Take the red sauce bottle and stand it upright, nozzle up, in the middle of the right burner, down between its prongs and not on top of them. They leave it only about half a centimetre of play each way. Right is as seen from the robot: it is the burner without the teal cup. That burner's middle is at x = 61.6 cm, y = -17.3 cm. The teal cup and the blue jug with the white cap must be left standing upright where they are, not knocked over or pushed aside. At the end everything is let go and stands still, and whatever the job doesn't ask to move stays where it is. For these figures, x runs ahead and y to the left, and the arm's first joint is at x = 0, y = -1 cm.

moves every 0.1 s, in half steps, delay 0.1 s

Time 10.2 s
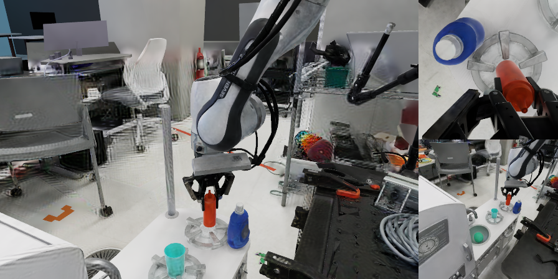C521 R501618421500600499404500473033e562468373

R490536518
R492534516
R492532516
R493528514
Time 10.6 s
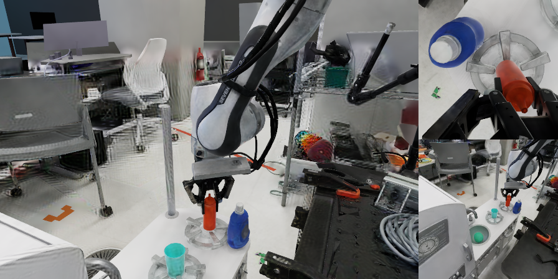C521 R501621421500600499404500473033e562470373

R491526514
R491522514
R491520514
R491520514
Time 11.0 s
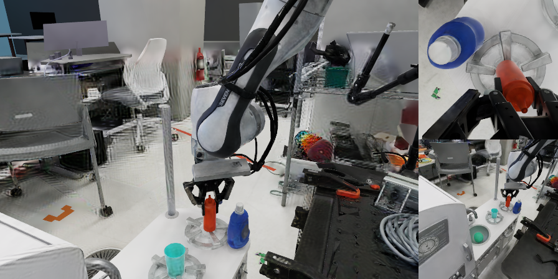C521 R501622422500600499404500473033e562471373

R491520514
R491520514
R492520512
R495520509
R495516507
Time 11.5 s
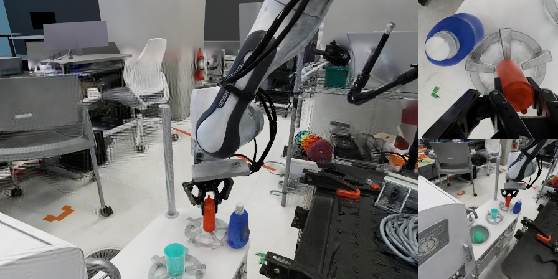C521 R500623423500600499404500473033e561473374

R494506506
R494498504
R496496501
R498496499
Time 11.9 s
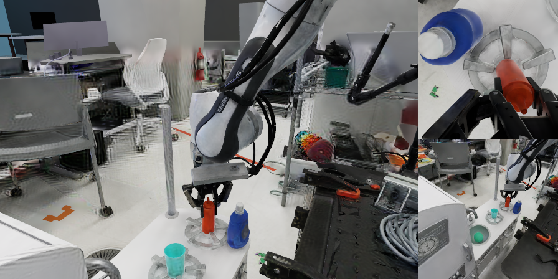C521 R500625423500600500404500473033e561475373

R501496498
R503496499
R503496499
R503496499
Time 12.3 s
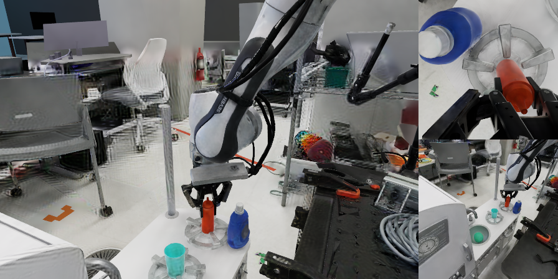C521 R499625424500600500404500473033e561475373

R501496498
R501496498
R501496498
R501496498
R501496498500500500528
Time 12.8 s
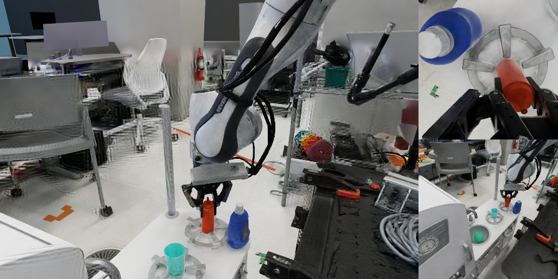C521 R499625424500600500404500473033e561475373

R501496498500500500528
R501496498500500500528
R503496499500500500521
R503478499500500500512
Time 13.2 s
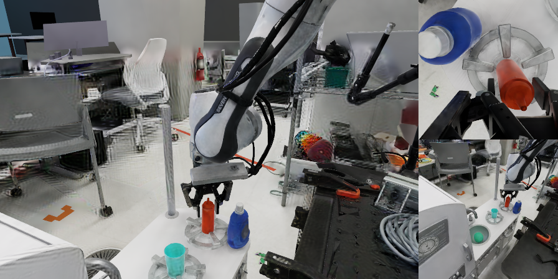C521 R499624424500600500404500473058e561474373

R503462497
R504426495
R507396492
R510380489
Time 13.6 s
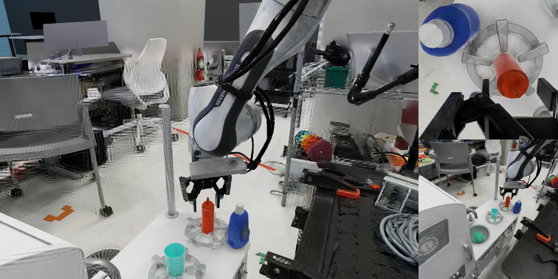C521 R498618425499600501404500473061e561469373

R513374486
R515398480
R517424476
R517458476
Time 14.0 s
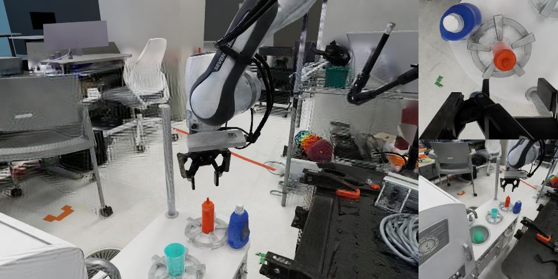C521 R498601426500600502404501473061e563457371

R514482479
R510496482
R509500486
R506500489
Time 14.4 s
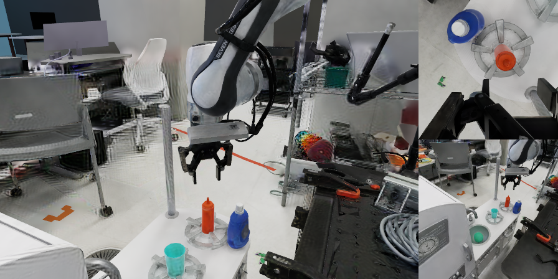C521 R499599424501600501404501473061e564453370

R503498491
R502496494
R501496496
hold
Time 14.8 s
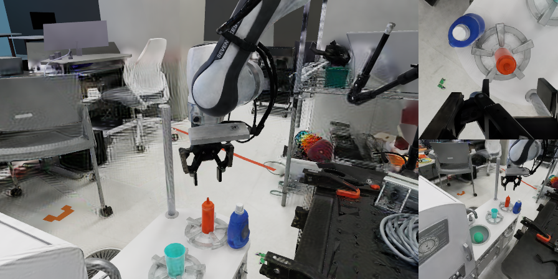C521 R500599423501600500404501473061e564453370

hold
hold
R497502501
R497502501
